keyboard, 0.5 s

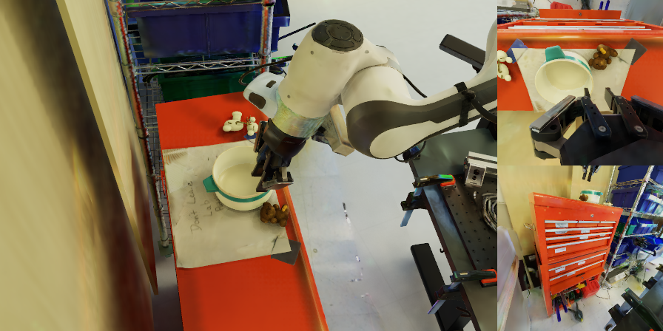R 24 859 588, -30 95 -5, 19 1 -98, 31. Camera 1296, 0 81 58, 100 0 0

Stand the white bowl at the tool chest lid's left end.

> a11 f36 s1 e1 x1
